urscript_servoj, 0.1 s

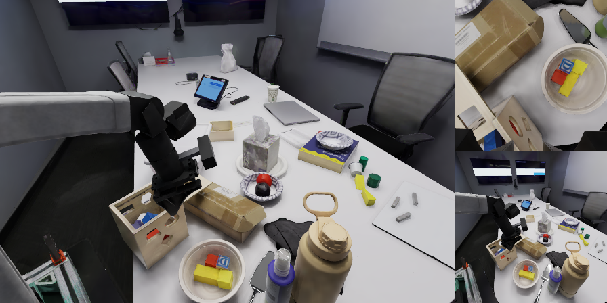R joints 7 94 80 -63 10 41, 311 41 180, 24 -14 -96, -57 -82 -2, 37. Camera 135 -328 561, 60 60 -52, 69 -72 -4
servoj([0.1291, 1.6460, 1.3897, -1.0938, 0.1667, 0.7228])
rq_move(129)

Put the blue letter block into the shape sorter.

servoj([-0.0157, 1.7549, 1.3895, -1.0683, 0.2723, 0.8775])
rq_move(125)
